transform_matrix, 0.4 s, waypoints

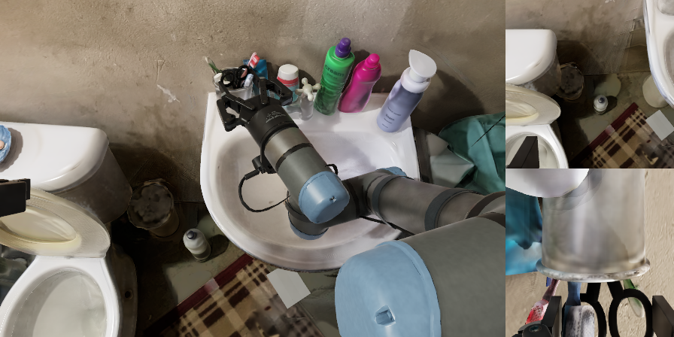R 694 130 152, 84 51 -17, -51 86 6, 60. L 373 358 410, 45 -1 -89, -3 -100 -1, 88. Camera 242 67 784, 39 4 -92, 4 -100 -2
right matrix: -0.177 -0.508 0.843 0.694 -0.038 0.860 0.509 0.130 -0.984 0.058 -0.171 0.152; gripper: 0.060
left matrix: 0.893 -0.033 0.449 0.373 -0.034 -0.999 -0.006 0.358 0.449 -0.010 -0.893 0.410; gripper: 0.088

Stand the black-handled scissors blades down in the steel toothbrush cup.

right matrix: -0.177 -0.508 0.843 0.695 -0.042 0.859 0.510 0.130 -0.983 0.055 -0.173 0.150; gripper: 0.070
